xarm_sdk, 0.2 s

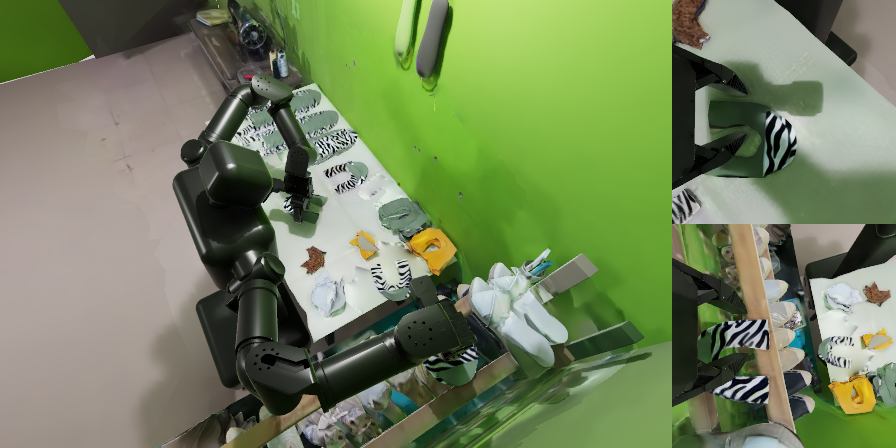R 295 -565 328, 0 0 -100, 98 -20 0, 69. L 265 129 5, 0 0 -100, 73 69 0, 67. Camera 16 -601 1225, 25 44 -86, 87 -49 0
right.set_servo_cartesian([295.5, -565.4, 328.5, 179.9, 0.1, 78.7])
right.set_gripper_position(620)
left.set_servo_cartesian([264.7, 129.2, 5.3, 180.0, 0.0, 133.4])
left.set_gripper_position(603)

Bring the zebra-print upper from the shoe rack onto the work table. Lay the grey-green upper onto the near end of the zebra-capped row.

right.set_servo_cartesian([295.3, -565.6, 328.3, 179.9, 0.2, 78.7])
right.set_gripper_position(510)
left.set_servo_cartesian([264.4, 129.1, 5.0, 180.0, 0.0, 133.2])
left.set_gripper_position(489)
